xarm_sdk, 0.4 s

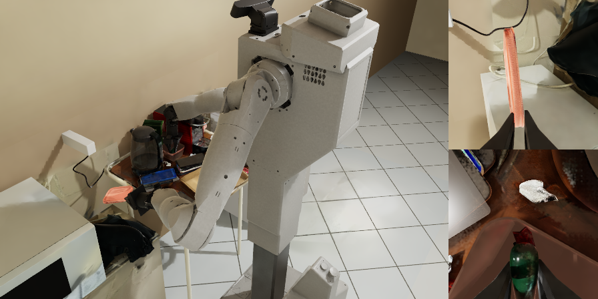R 672 -106 41, -10 15 -98, 87 50 -1, 23. L 441 385 176, 91 4 -41, -41 -2 -91, 9. Base. Head -12 65. Camera -685 1224 1337, 50 -65 -56, -79 -61 0
right.set_servo_cartesian([672.2, -105.6, 41.3, -179.4, -10.4, 119.6])
right.set_gripper_position(217)
left.set_servo_cartesian([440.7, 385.4, 175.8, -114.0, -0.3, -87.6])
left.set_gripper_position(89)
base.move(0.0, 0.0, 0.0)
head.move(-11.8, 64.7)

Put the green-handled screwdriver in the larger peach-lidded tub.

right.set_servo_cartesian([674.1, -104.5, 43.2, -179.5, -10.5, 119.8])
right.set_gripper_position(342)
left.set_servo_cartesian([440.7, 385.4, 175.7, -114.0, -0.3, -87.6])
left.set_gripper_position(0)
head.move(-11.8, 64.6)
